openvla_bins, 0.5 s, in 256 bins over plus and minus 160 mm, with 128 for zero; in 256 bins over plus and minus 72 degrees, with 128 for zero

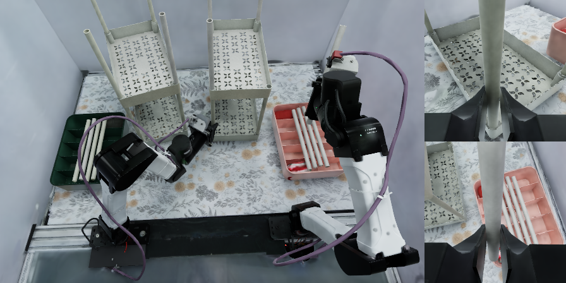R 282 -106 708, 18 -52 84, 98 18 -10, 14. L 6 -67 972, 56 -75 35, 83 48 -29, 15. Camera 929, -2 -49 -87

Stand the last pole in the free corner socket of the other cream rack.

89 87 97 163 109 100 0 128 128 128 128 128 128 0
